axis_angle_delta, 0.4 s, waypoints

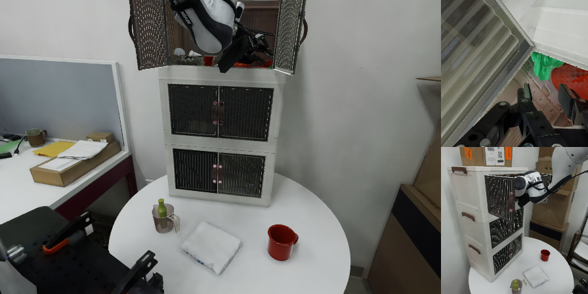R 816 -85 613, 78 -51 -37, 22 77 -60, 37. Camera 24 -371 624, 79 47 -40, 51 -86 2

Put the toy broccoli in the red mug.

position: 3.1 -1.3 -1.5; rotation: 0.52 0.49 -0.70 7.7; gripper: 3.6
